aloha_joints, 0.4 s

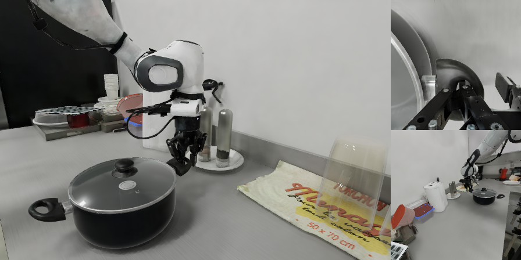R joints 8 53 -25 -84 26 131 70, 699 -152 89, 0 1 -100, 100 -9 0, 35. Camera 281 -612 397, 67 68 -30, 72 -69 2
[0.133, 0.923, -0.443, -1.461, 0.447, 2.295, 1.217, 0.41]

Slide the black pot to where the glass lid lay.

[0.205, 0.846, -0.398, -1.581, 0.378, 2.358, 1.047, 0.41]
